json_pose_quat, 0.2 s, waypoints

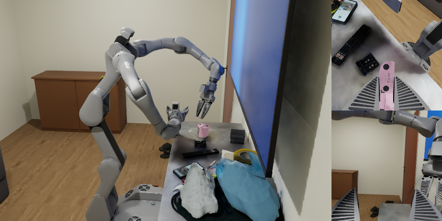R 340 -41 250, 0 100 0, 100 0 3, 119. L 485 46 168, -31 -33 -89, -79 61 5, 31. Base. Camera 454 -1831 887, -10 93 -34, 99 11 0
{"right": {"position": [0.340, -0.041, 0.250], "rotation": [0.494, -0.491, -0.507, -0.508], "gripper": 0.119}, "left": {"position": [0.485, 0.046, 0.168], "rotation": [0.220, 0.436, -0.869, 0.080], "gripper": 0.031}, "base": [0.000, 0.000, 0.000]}

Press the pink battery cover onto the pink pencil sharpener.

{"right": {"rotation": [0.493, -0.491, -0.507, -0.508], "gripper": 0.120}, "left": {"position": [0.503, 0.063, 0.130], "rotation": [0.123, 0.440, -0.889, 0.002], "gripper": 0.027}}
